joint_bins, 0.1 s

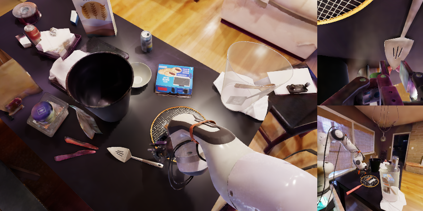R joints 37 20 -28 -135 125 151 -139, 570 114 108, 58 41 -70, -57 82 1, 21. Camera 373 244 959, 35 -30 -89, -65 -76 0

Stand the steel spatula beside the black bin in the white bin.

129 129 128 127 131 128 126 101
